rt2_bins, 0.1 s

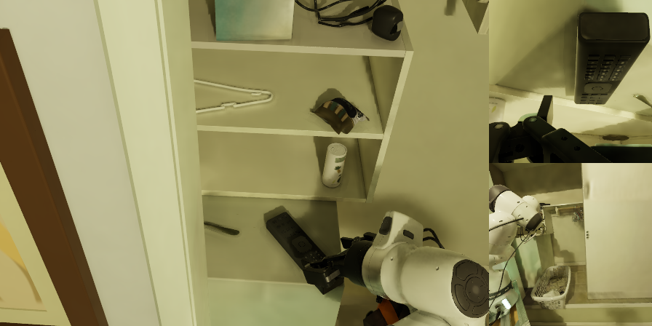R 440 -380 871, 75 -15 -65, 19 98 0, 87. Camera 126 136 1658, 52 -51 -69, -70 -72 1

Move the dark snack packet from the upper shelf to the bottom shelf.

0 128 128 127 128 128 128 0
